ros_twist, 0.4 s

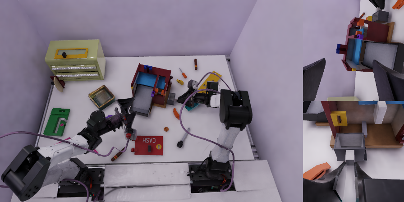R 388 -191 48, 28 94 -20, 96 -28 0, 14. L 266 53 190, 47 -88 -10, -30 -6 -95, 86. Camera -156 -6 958, 51 -3 -86, -4 -100 1

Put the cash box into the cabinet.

right_twist: {linear: {x: 0.009, y: 0.012, z: -0.001}, angular: {x: 0.01, y: -0.03, z: -0.01}}
right_gripper: {position: 0.000}
left_twist: {linear: {x: 0.000, y: 0.000, z: 0.000}, angular: {x: 0.00, y: 0.00, z: 0.00}}
left_gripper: {position: 0.087}
